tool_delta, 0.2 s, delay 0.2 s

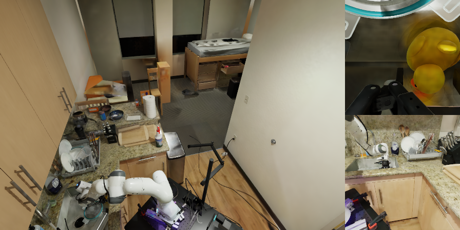R -610 1561 800, 48 87 14, -27 -1 96, 65. Camera 1614, 0 59 81, 100 0 0

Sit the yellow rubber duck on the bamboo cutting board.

R500500500500500500460
